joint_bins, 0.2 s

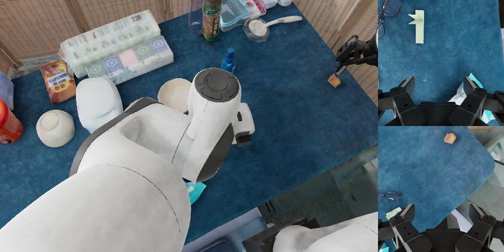R joints -3 -35 -33 -149 -21 117 -22, 294 -490 274, 0 0 -100, -70 -71 0, 85. L joints -46 7 -3 -137 1 144 9, 324 -128 121, -1 1 -100, -97 24 1, 76. Camera 136 4 836, 35 -16 -92, -42 -91 0

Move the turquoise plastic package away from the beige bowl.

128 128 128 128 128 128 128 255 127 119 128 116 127 131 117 241
